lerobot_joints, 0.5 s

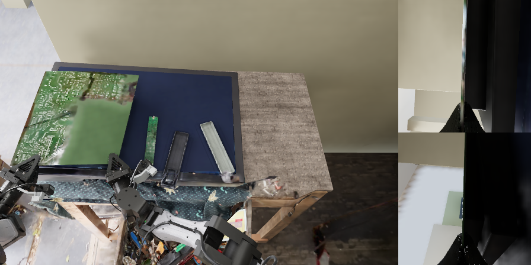R joints 60 142 97 46 35 86, 412 208 170, 91 41 3, 5 -4 -100, 3. L joints 37 113 39 80 61 86, 411 431 164, 91 -42 6, 5 -2 -100, 2. Camera 17 6 969, 52 -6 -85, -2 -100 5
{"right_j1.pos": 60.1, "right_j2.pos": 141.7, "right_j3.pos": 97.5, "right_j4.pos": 46.3, "right_j5.pos": 35.4, "right_j6.pos": 85.9, "right_grip.pos": 3, "left_j1.pos": 36.6, "left_j2.pos": 113.0, "left_j3.pos": 39.0, "left_j4.pos": 79.6, "left_j5.pos": 61.0, "left_j6.pos": 85.8, "left_grip.pos": 3}

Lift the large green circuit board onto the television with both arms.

{"right_j1.pos": 60.3, "right_j2.pos": 143.4, "right_j3.pos": 98.0, "right_j4.pos": 47.8, "right_j5.pos": 36.2, "right_j6.pos": 84.3, "right_grip.pos": 49, "left_j1.pos": 37.1, "left_j2.pos": 113.3, "left_j3.pos": 38.0, "left_j4.pos": 77.5, "left_j5.pos": 61.5, "left_j6.pos": 88.4, "left_grip.pos": 49}
